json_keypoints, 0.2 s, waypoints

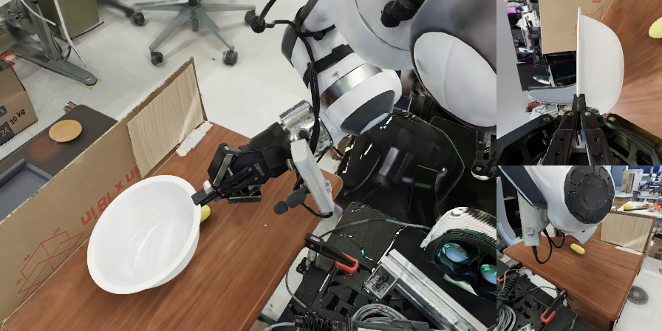R 495 30 171, 48 79 -39, -29 -27 -92, 2. Camera 151 407 790, 38 -56 -73, -83 -56 0
{"arm": {"points": [436.9, -64.0, 217.8, 498.1, 33.4, 181.7, 491.6, 27.4, 161.3]}}

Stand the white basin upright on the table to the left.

{"arm": {"points": [430.8, -31.8, 196.0, 492.1, 68.6, 170.4, 488.2, 64.1, 151.3]}}
